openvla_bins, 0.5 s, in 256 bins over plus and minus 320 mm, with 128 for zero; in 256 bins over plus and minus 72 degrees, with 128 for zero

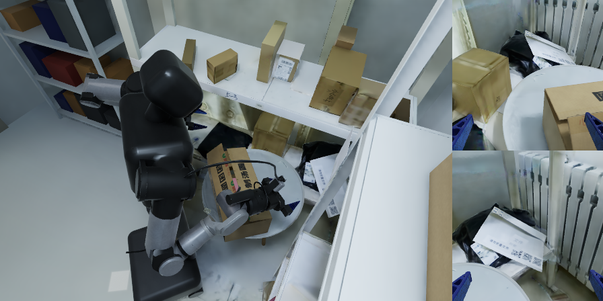R 259 167 983, 85 -17 49, 46 70 -55, 103. L -110 -162 1274, 96 13 25, 6 76 -65, 103. Camera 1228, 0 -65 -76

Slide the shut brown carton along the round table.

120 151 136 159 124 141 255 133 146 151 130 135 139 69
